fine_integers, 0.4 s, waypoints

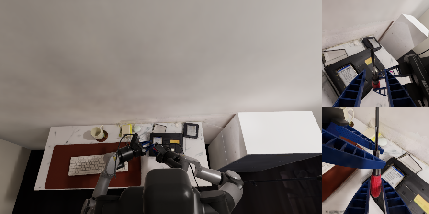R 345 29 164, 53 55 -64, 73 -69 1, 21. L 369 56 213, 41 -83 -37, -65 -56 52, 36. Camera 53 -17 1366, 46 0 -89, -3 -100 -2
34506,2912,16367,-23727,-10245,-11082,2107,36874,5594,21300,20059,-5334,9282,3626

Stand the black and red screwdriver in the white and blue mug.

34520,2914,16381,-23722,-10274,-11088,0,36896,5512,21306,20055,-5329,9296,0
